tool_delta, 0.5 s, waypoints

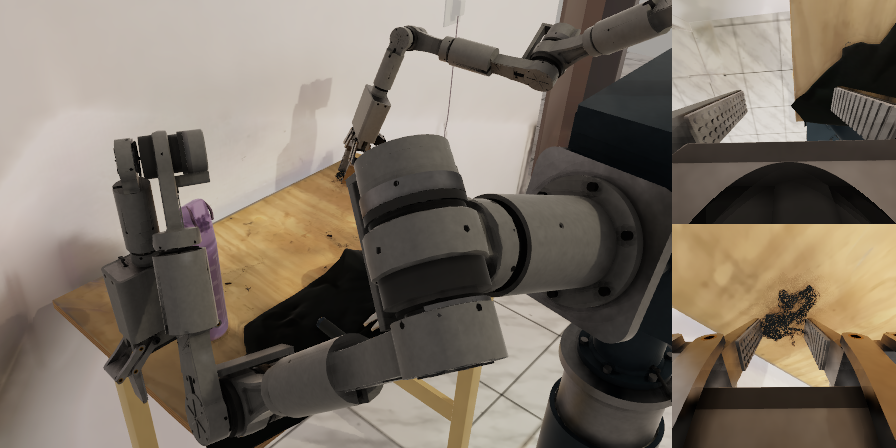R 22 711 1300, -34 94 -4, 12 0 -99, 47. L -218 640 603, 1 100 -1, 72 0 70, 81. Camera 750, 0 55 84, 100 0 0

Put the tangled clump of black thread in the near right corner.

R524516477497499461489 L500500500500500500500
